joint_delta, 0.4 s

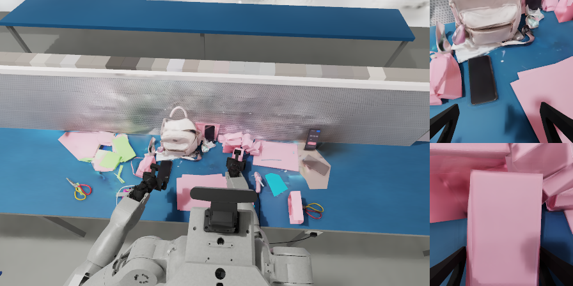R joints -9 2 16 79 -17 -30 -31, 690 -113 30, 80 -17 -58, -19 -98 3, 76. L joints -28 46 9 -128 50 45 -8, 465 328 204, 74 -20 -64, -27 -96 -1, 89. Camera -94 18 1376, 56 1 -83, 4 -100 1

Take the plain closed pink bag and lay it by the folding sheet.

R499494508501483506498453 L496502499501498492507501
